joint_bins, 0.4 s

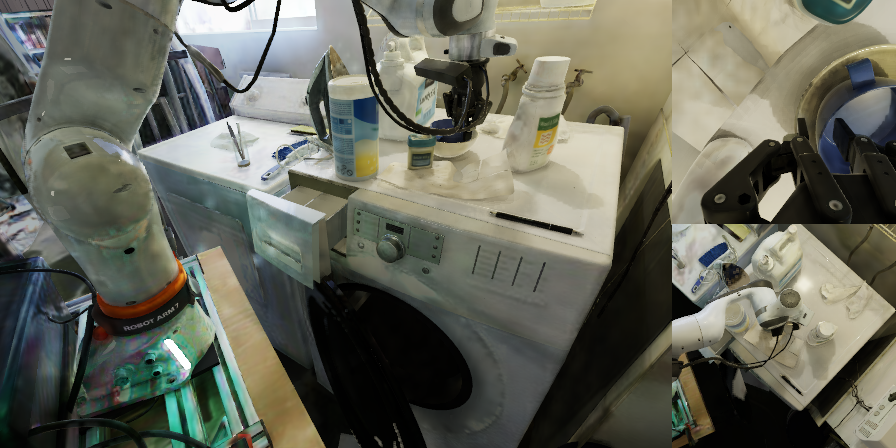R joints 12 32 -12 -82 6 120 8, 728 34 65, 6 -1 -100, 15 99 0, 27. Camera 89 -482 354, 38 73 -57, 86 -51 -8

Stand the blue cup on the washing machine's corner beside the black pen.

128 128 128 128 128 128 128 80
